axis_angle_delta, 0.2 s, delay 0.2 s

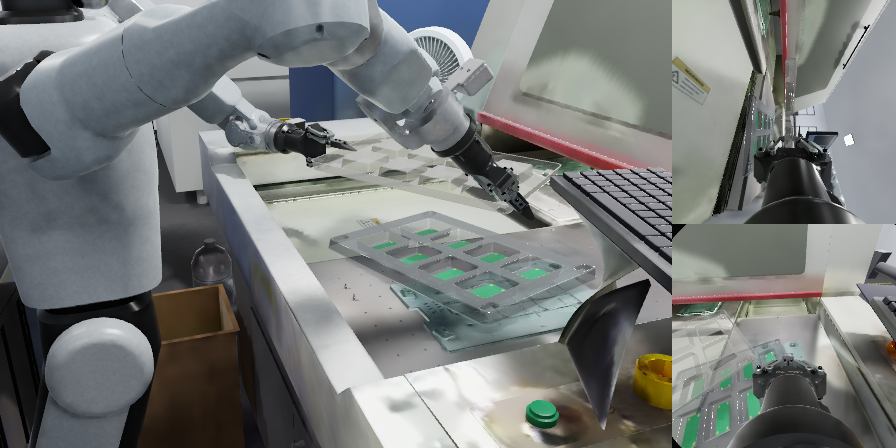R 622 -199 211, 71 -6 -71, -8 -100 0, 0. L 505 237 199, 52 -86 -3, 1 -2 100, 20. Camera 67 -944 555, 30 88 -37, 95 -33 -1

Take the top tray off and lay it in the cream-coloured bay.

right position: -0.5 1.0 -0.5; rotation: 0.02 -0.03 1.00 1.2; gripper: 1.3
left position: -0.5 4.8 0.5; rotation: 0.06 0.08 0.99 17.3; gripper: 0.0
